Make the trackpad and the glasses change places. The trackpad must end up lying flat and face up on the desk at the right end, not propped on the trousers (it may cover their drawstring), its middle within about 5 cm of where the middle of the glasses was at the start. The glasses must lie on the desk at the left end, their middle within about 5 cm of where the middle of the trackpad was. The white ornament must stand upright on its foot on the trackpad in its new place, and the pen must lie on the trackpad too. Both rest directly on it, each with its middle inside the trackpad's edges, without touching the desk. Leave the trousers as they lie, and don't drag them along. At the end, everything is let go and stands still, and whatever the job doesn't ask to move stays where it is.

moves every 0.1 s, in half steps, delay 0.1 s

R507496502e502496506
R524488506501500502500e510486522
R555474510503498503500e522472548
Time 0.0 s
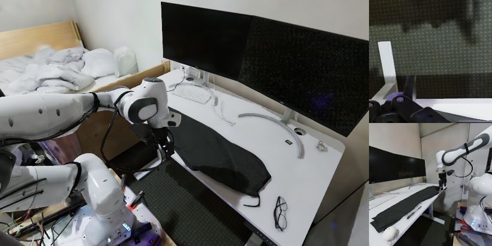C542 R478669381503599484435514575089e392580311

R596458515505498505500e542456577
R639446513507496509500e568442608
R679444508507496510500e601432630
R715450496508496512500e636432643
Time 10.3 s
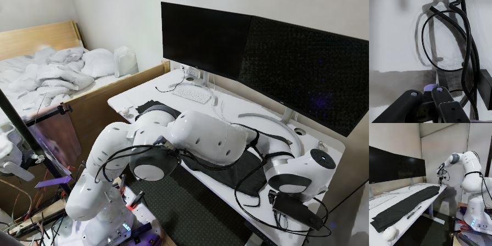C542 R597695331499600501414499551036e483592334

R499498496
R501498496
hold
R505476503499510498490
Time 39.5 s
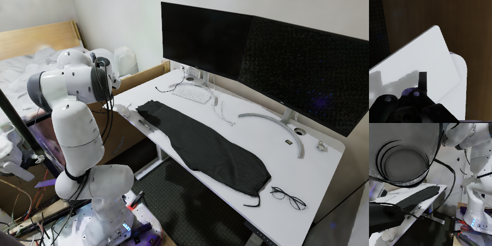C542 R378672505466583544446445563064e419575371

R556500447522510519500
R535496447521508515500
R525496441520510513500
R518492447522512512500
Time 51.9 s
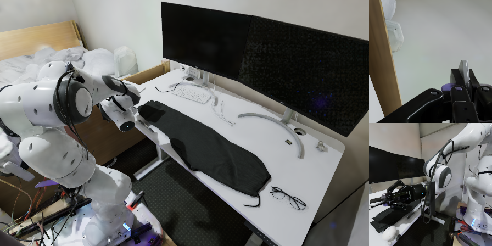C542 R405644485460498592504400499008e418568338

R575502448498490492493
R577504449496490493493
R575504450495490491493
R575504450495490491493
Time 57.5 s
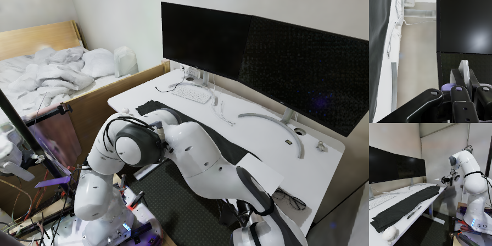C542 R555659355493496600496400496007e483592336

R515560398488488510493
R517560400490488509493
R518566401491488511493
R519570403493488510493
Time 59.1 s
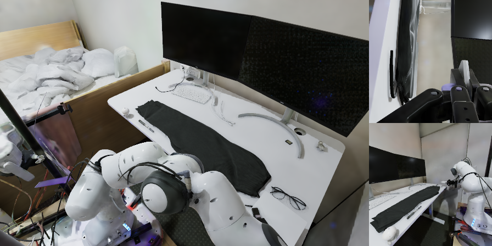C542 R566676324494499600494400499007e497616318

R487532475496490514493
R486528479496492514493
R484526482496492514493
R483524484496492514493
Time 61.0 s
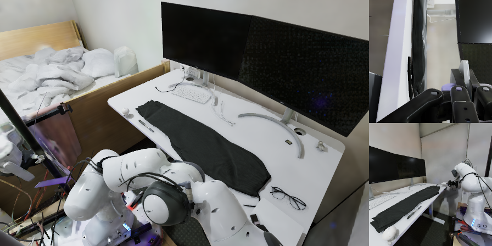C542 R564681321490500599501400500007e498622314

R503554503
R504554501
R508548498
R509540495
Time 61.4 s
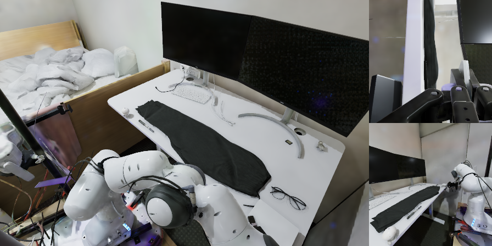C542 R563687322489499599502400499007e499624314

R511534495
R510530493
R510528493
R510530493
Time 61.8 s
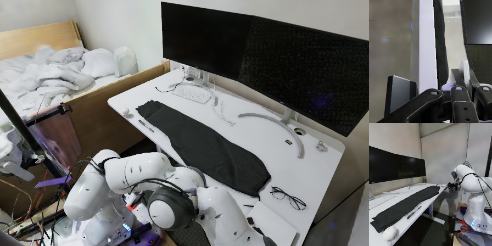C542 R563690322489499599502400499007e499627314

R510530493
R511524495
R511520495
R511518495
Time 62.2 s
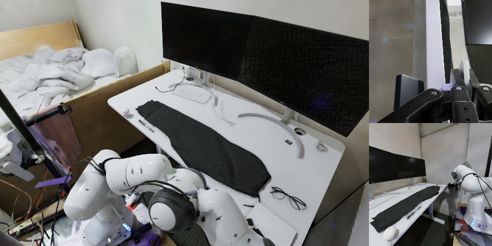C542 R563692322489499599502400499007e500628313

R509516495
R509516495
R509516495
R509516495
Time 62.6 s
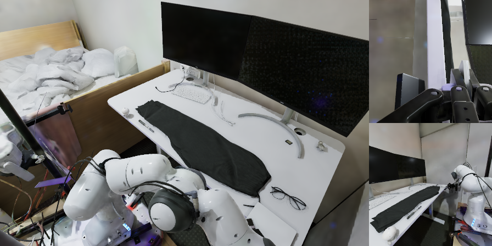C542 R564693322489500599500400500007e500628313

R507512496
R505508496
R504504499
R504502501
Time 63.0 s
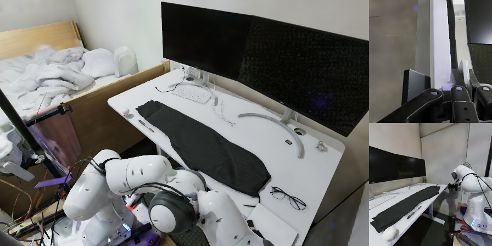C542 R564694321490500599500400500007e500629313

hold
hold
hold
hold
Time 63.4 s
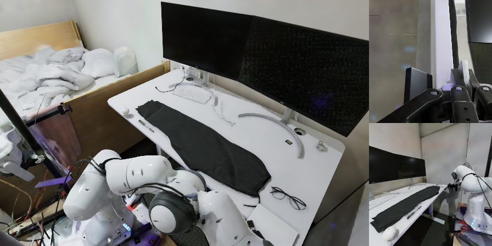C542 R565694321490500600499400500007e500629312

R501496502
R501494502
R501494502501500502514
R501494502501500502512
R501494502501500502511
R498496501
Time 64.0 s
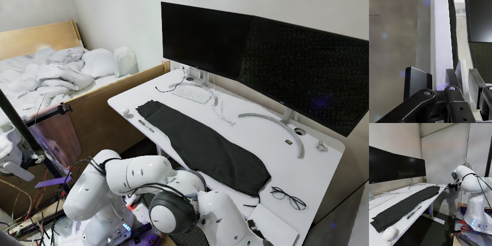C542 R565694321490500600500400500020e500629312

R498496501
R498496501
R498496501
R498496501
R498496501
R498496501
R498496501
R481496485500498500505
R464496469500498500505
R449498452500498500508
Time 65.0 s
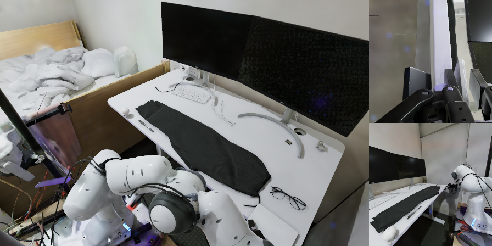C542 R564693321490500600501400500024e499629312

R438500441
R448502454
R463504473
R481464497491498496500
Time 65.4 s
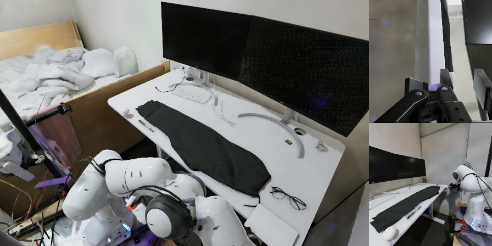C542 R559693313491499600502400499028e498627310

R491424513482498497500
R519406538467500495506
R544400560455504496506
R558420573451508497509
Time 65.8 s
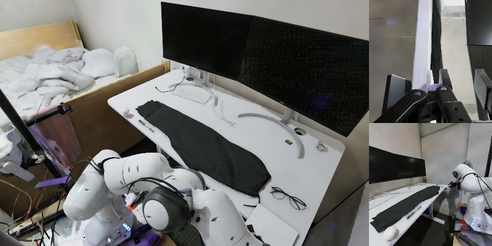C542 R564681317491513599499401513034e496618316

R557440577452510499505
R543464565458512499505
R542480555457516504500
R545486548456520506500
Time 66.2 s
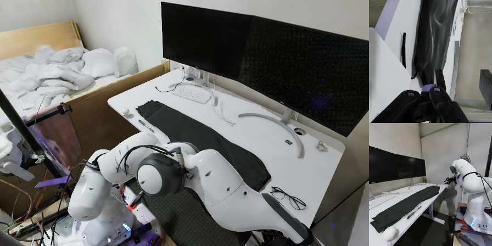C542 R574673327494532594499405532039e493606327

R545490541453522509507
R545488541449522510507
R541490536449524512508
R538494531449526512500
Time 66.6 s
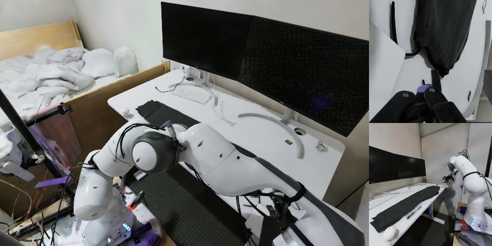C542 R584671334502554584509416554047e488599338

R534498524452526514500
R532502518452526514500
R531504514452528515500
R530506510452528515500
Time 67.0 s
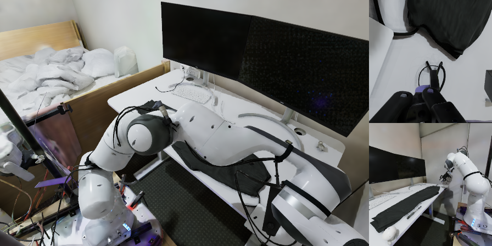C542 R592669339508572569523432569049e484594348

R530506510450528516505
R531506508450526516506
R535504505450526516506e495508547
R540506501449526517500e504520545
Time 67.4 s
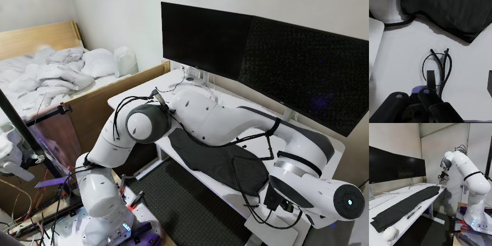C542 R597669344509587548541453578056e482594356

R543508498449526517500
R548512495447526517500
R548514495446524515500
R547514491450522514500
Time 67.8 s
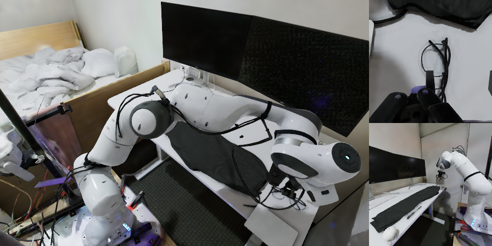C542 R602668347507595531554470579056e483597361

R543514490456518512500
R529512484465510510500
R522508481471506508506
R517504481474506509506
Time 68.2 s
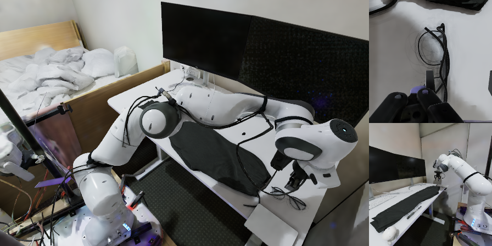C542 R607670349505599515562485577060e487603364

R516502483474506509500
R518500484474506509500
R519502486474506509500
R517504485476506509500
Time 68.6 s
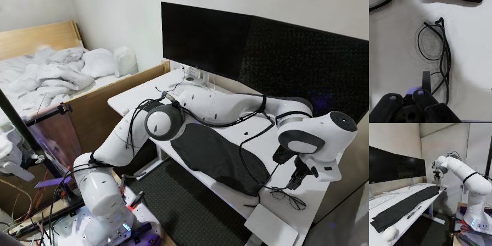C542 R609669350503600508566492574062e489607364

R512504482481502507500
R507504479485500506500
R502502479487498504500
R500500479488496503500
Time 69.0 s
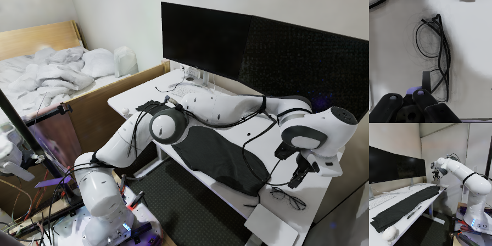C542 R611670350501600504568496573062e491610364

R499500482490496503500
R500500485492496502500
R501502489494496502500
R500502494
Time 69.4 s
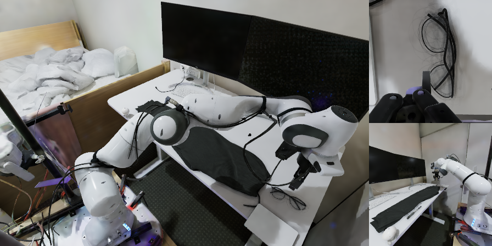C542 R611670348500600500568500574062e492611363

hold
hold
hold
hold
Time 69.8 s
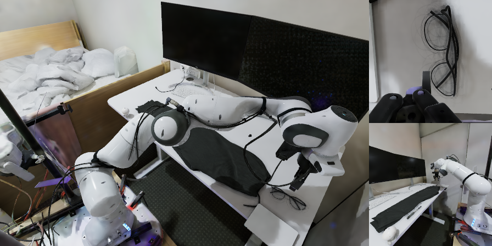C542 R611670347500600499567501574062e493612363

hold
hold
hold
R503528497
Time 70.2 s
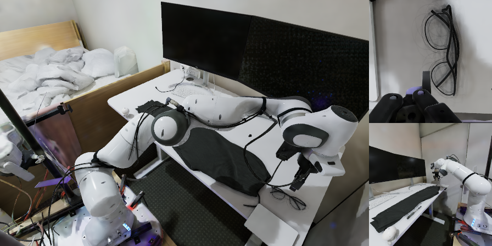C542 R611670347500600499567501575062e493612364

R508556492
R511582489
R517600487
R517606495
R515604502505502496500
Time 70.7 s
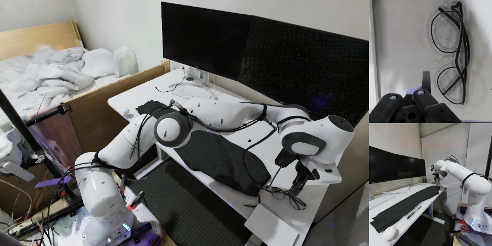C542 R611682344498600497566504575062e494616364

R512584507507502494500
R510568507507502494500
R509540510507502494500
R508520512507502494500
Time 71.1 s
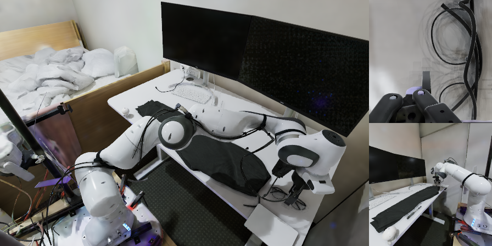C542 R612693343497600497566504575062e495619366

R508508512507502494500
R508504514507502494500
R508504512507502494460
R503504512505502495460
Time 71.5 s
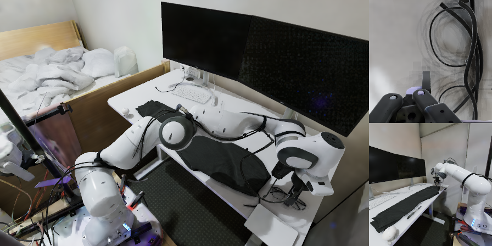C542 R613694344499600498567502574054e495620366

R500504508503500497460
R498500507504500499460
R495496505504500499461
R497496503502500499464
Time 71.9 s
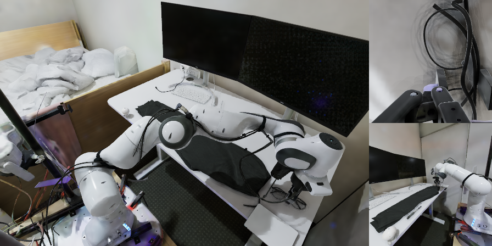C542 R613695345500600499567501574036e495619367

R496496501502500499464
R499496502500500500465
hold
hold
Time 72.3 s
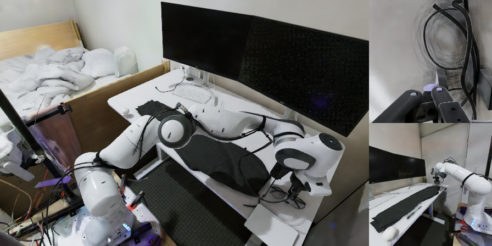C542 R613695345500600500567500574036e495619367

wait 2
R499472498
R499446496
R493420496
R485404492
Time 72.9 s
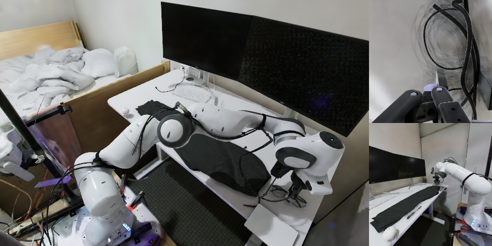C542 R613690346502600501567498574036e494616366

R472400489
R463404487497500505490
R457410487495500505490e472448495
R453414486495502505490
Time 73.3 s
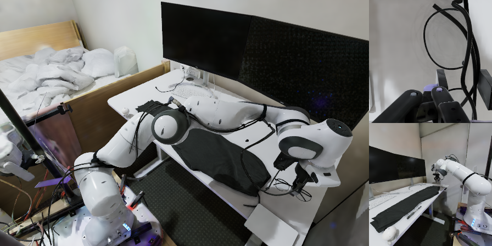C542 R611675345503600501566497575036e491610365

R459442489495502505490
R467468495498502507490
R478490494498504507490
R484502494495504505490
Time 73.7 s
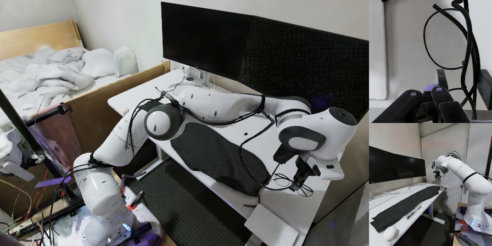C542 R607668344502600502566497575036e488605365

R488504493495502505490
R488502495495502505490
R493498496495502504490
R495496495
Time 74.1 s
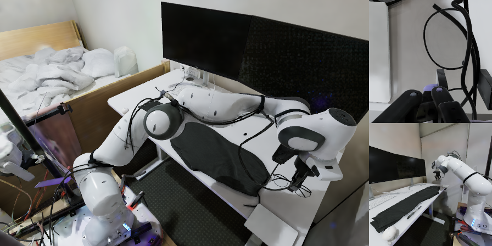C542 R606669344500600501566499575036e488605365

R499496496
R499496498
hold
hold
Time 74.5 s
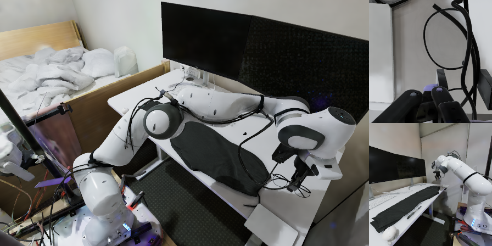C542 R605668344500600500567500574036e488605365

hold
hold
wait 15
R499504525502496501490e499500504
R491518600501482504490e490502524
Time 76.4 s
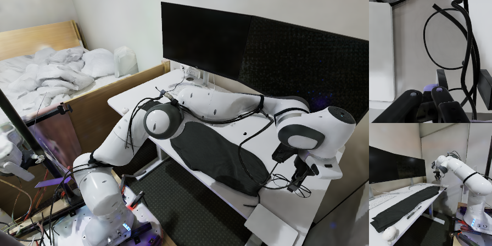C542 R605668345500600499566501575036e487606368

R472536711500462508490e473502553
R434554841499438511490e452502588
R438542781498448509490e456498573
R388540847498434509490e433492587
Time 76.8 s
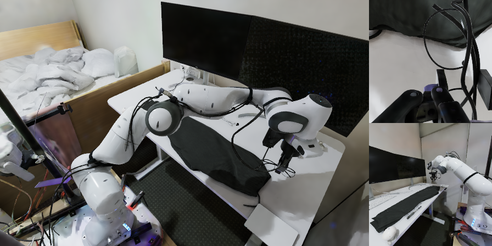C542 R599675382494600497548505588036e484607375

R418518727501454504490e453488553
R349522814504434505490e426484569
R384510722505450503490e442480545
R286512826505426505490e406478566
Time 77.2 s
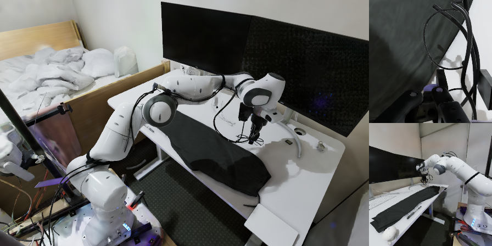C542 R581681425492599493520508598036e474608387

R333504734505444503490e428478545
R221504815505420503490e390476560
R291498719506440500490e417478538
R171492777506418500490e380474546
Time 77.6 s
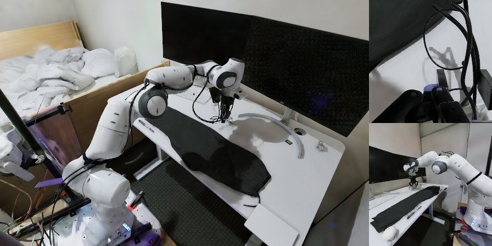C542 R546683469492599490486508599036e461607397

R257490687506440500490e412476527
R138478720508418500490e378472530
R237480644508440500490e411476515
R125468659510420499490e379472511
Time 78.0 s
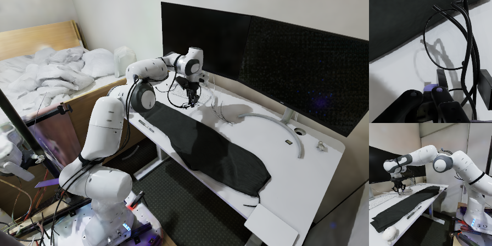C542 R499682502495599490452507587036e446606403

R233474600510442499490e413474502
R137460598512426499490e389472496
R246468557510446499490e423474491
R172458546513434501490e404472485
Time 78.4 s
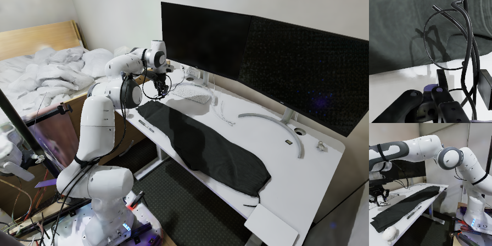C542 R450678518499600492426505567036e430604405

R272468524511452501490e436476485
R229460510511446501490e424476480
R234458494513446501490e426476475
R302466491511460501490e446478478
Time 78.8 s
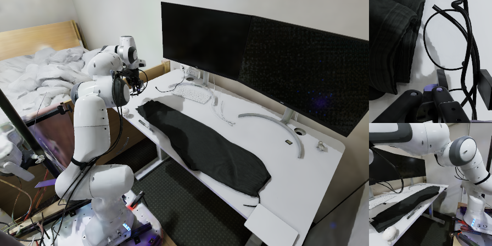C542 R406673521500600497410502544036e418603404

R351472488508468500490e461480480
R427484491506482500490e484484486
R468490497505488503490
R485494498503492503490
